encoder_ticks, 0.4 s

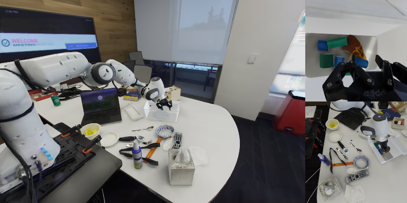R joints -6 82 -17 -51 27 154 130, 815 -227 80, 38 -11 -92, 32 -91 25, 62. Camera -55 -627 654, 75 47 -46, 52 -85 -2
1984,2987,1855,1466,2354,3796,3532,62

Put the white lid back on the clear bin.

2060,2755,1842,1180,2359,3826,3518,46
